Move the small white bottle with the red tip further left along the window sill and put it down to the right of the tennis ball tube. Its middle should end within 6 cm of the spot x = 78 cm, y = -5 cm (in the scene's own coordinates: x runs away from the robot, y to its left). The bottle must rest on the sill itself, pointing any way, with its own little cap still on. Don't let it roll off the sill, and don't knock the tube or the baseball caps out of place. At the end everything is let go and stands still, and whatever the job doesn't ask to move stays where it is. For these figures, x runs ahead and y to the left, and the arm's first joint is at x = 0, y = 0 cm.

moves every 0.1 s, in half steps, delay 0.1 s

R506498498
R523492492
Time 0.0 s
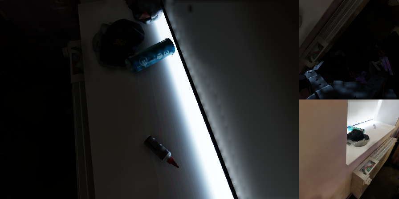C563 R377592344502600499440500420085

R548484482
R576476470
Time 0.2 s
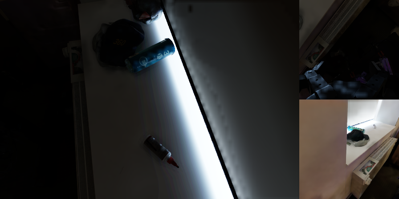C563 R381590343503600499440501420085

R603474459500502500500
R628474450500504500500
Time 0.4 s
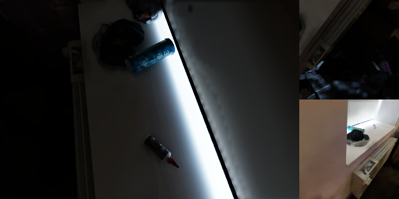C563 R389588339503600499440501420085

R650482440
R669494432500504500500
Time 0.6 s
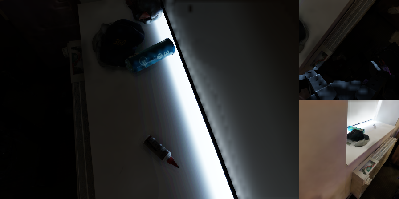C563 R403585334503600499439501421085

R683510425500504500500
R696528418502506499500
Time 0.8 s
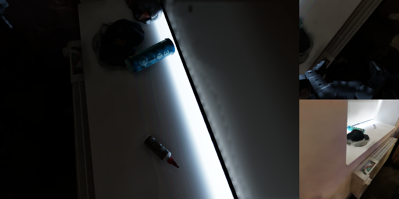C563 R419585328503600498438501421085

R701548412
R705572410500506500500
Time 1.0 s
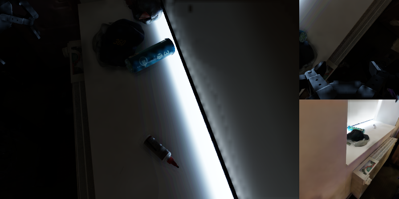C563 R438589320504600499437502422085

R700596411
R692618413500506500500
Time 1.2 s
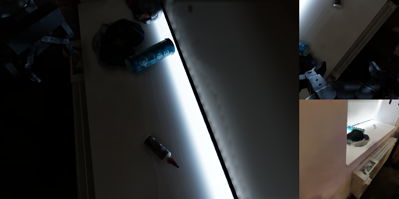C563 R457596312504600498436501423085

R680634417
R665648422502506499500
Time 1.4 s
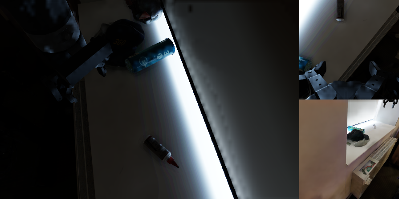C563 R474607304504600499435502424085

R647658428
R626662437
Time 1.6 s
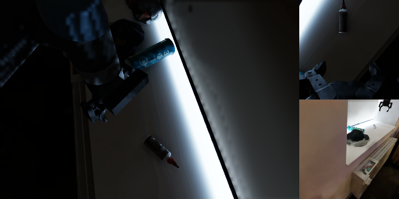C563 R488621297505600499434502425085

R606658446501504502500
R585650455
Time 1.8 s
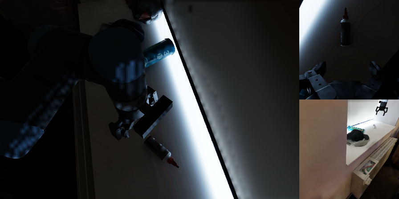C563 R499635292505600499433502425085

R566636462
R548614470
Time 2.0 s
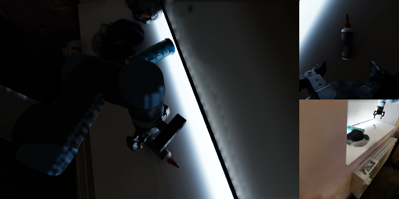C563 R506647289505600499433502426085

R531588479500502500500
R517556486
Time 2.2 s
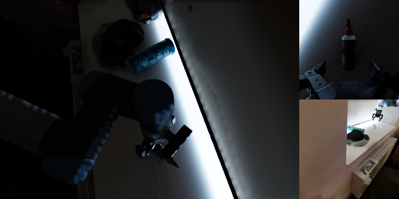C563 R509656287505600499432502426085

R507530493
R501512497
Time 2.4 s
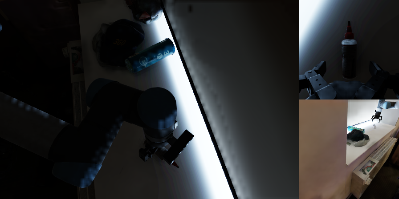C563 R510658286505600499432503427085

R499508498
R496508498
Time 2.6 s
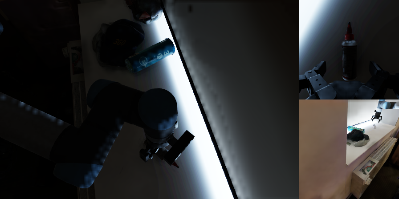C563 R511658286505600499432503427085

R496508498
R496508498
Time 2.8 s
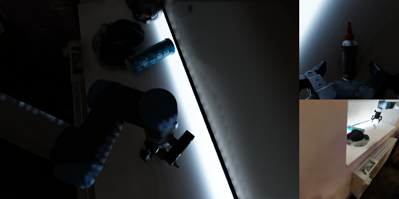C563 R510659286505600499432502427085

R497504499
hold
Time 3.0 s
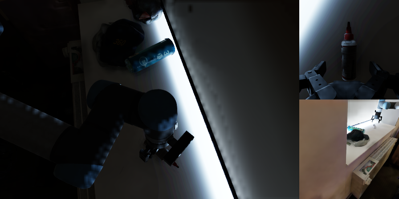C563 R510659286505600499432502427085

hold
hold
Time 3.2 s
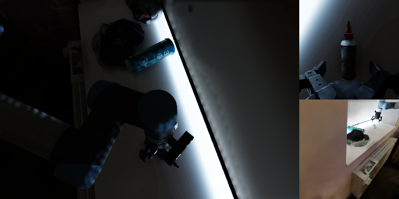C563 R510659286505600499432502427085

hold
R499510503
R498518504501500502500
R498522504
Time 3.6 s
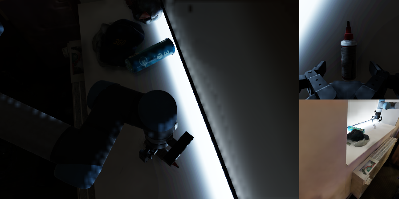C563 R510660286505600499432502427085

R499520506502500503500
R499520506
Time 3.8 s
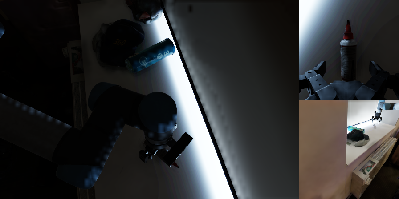C563 R510662286504600499432502427085

R499520506
R499516506
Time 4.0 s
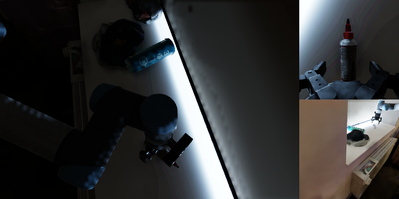C563 R510664286503600500432502427085

R502514506499498503500
R502514506
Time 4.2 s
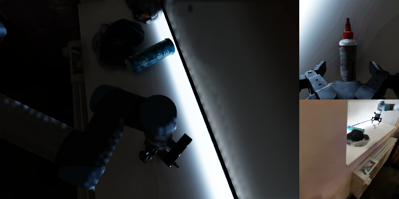C563 R510664286503600500432502427085

R502514506
R499512506
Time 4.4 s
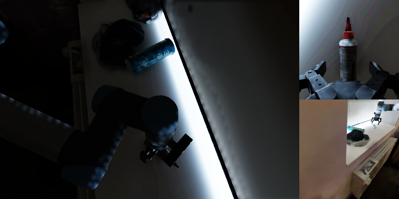C563 R510665286502600499432501426085

R499512506
R499512506
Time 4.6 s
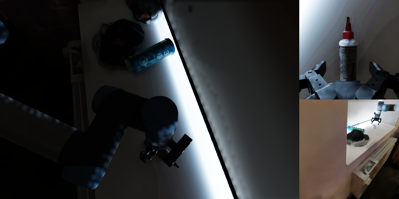C563 R509666286502600499432501426085

R501510504
R502512506
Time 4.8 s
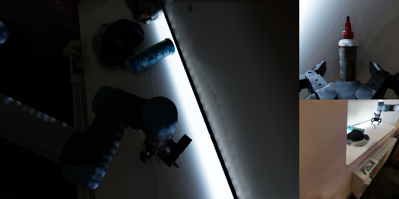C563 R509667286502600499432501426085

R502512506
R501510504
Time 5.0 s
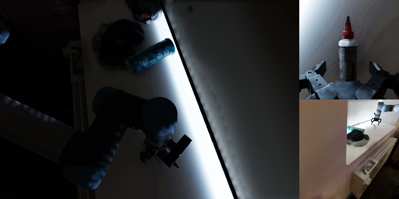C563 R509668286502600499432501426085

R501508504
R501510504
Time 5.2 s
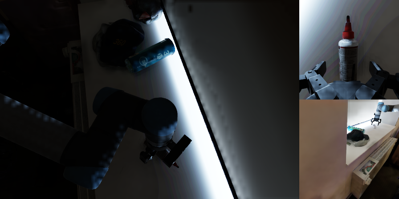C563 R510668286502600499432501426085

R501510504
R501510504
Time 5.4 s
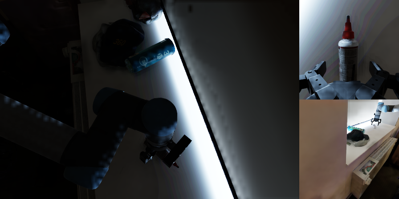C563 R510669286502600499432501426085

R499510506
R499510506
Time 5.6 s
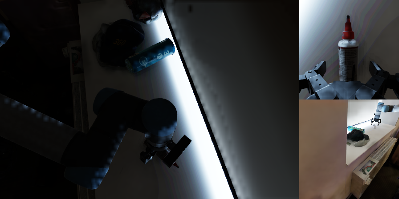C563 R510669286502600499432501426085

R499510506
R502508506
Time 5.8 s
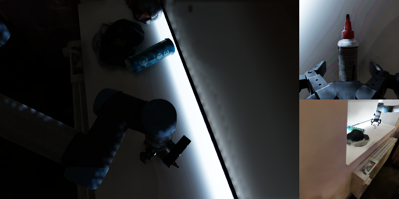C563 R509670286502600499432501426085

R502506506
R502506506
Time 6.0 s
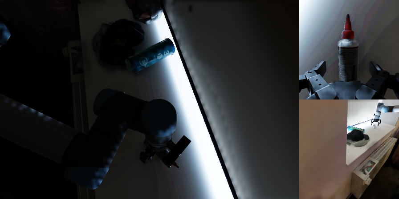C563 R509670287502600499432501426085

R501502504
R501502504
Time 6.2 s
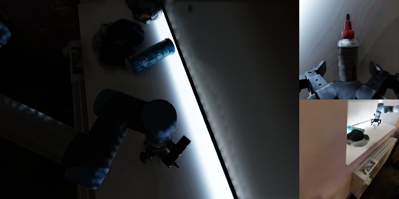C563 R509670287502600500432501426085

R501502504
R502500503
hold
